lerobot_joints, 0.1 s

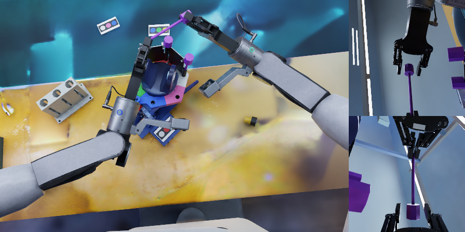R joints 47 39 -76 -67 -54 -11 -61, 528 -47 297, 40 78 47, -52 -23 82, 42. L joints -46 49 91 -112 42 50 26, 477 49 294, 88 -41 25, 34 14 -93, 5. Camera 151 -13 854, 25 3 -97, -9 -99 -6
{"right_j1.pos": 47.2, "right_j2.pos": 39.3, "right_j3.pos": -75.6, "right_j4.pos": -67.1, "right_j5.pos": -53.6, "right_j6.pos": -11.3, "right_j7.pos": -60.9, "right_grip.pos": 60, "left_j1.pos": -46.3, "left_j2.pos": 49.3, "left_j3.pos": 90.9, "left_j4.pos": -111.7, "left_j5.pos": 42.1, "left_j6.pos": 49.7, "left_j7.pos": 26.3, "left_grip.pos": 7}

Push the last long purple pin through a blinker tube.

{"right_j1.pos": 47.3, "right_j2.pos": 39.4, "right_j3.pos": -75.6, "right_j4.pos": -67.1, "right_j5.pos": -53.5, "right_j6.pos": -11.4, "right_j7.pos": -60.9, "right_grip.pos": 0, "left_j1.pos": -46.3, "left_j2.pos": 49.3, "left_j3.pos": 90.9, "left_j4.pos": -111.7, "left_j5.pos": 42.1, "left_j6.pos": 49.7, "left_j7.pos": 26.3, "left_grip.pos": 0}
